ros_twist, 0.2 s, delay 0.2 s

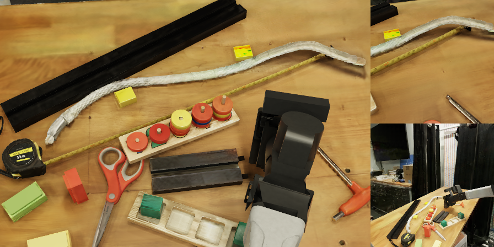R 589 -125 17, 86 -9 -50, -10 -100 0, 48. Camera 150 -1 777, 52 5 -85, 9 -100 0

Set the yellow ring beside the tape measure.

twist: {linear: {x: -0.014, y: 0.053, z: 0.197}, angular: {x: -0.03, y: -0.31, z: -0.05}}
gripper: {position: 0.048}
